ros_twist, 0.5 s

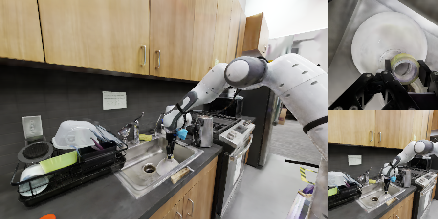R 654 39 106, -3 2 -100, -60 80 3, 44. Camera 60 539 558, 79 -58 -17, -59 -81 3

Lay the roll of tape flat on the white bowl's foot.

twist: {linear: {x: -0.001, y: 0.001, z: -0.025}, angular: {x: 0.00, y: 0.00, z: 0.00}}
gripper: {position: 0.005}
